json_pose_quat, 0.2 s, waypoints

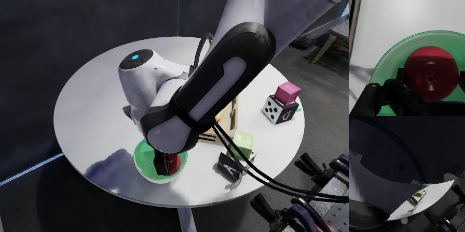R 513 262 48, -10 -13 -99, -80 60 0, 79. Camera 202 473 613, 56 -43 -71, -60 -80 1
{"arm": {"position": [0.513, 0.262, 0.048], "rotation": [0.072, 0.444, -0.892, 0.037], "gripper": 0.079}}

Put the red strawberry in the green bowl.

{"arm": {"position": [0.513, 0.263, 0.051], "rotation": [0.068, 0.446, -0.891, 0.037], "gripper": 0.080}}
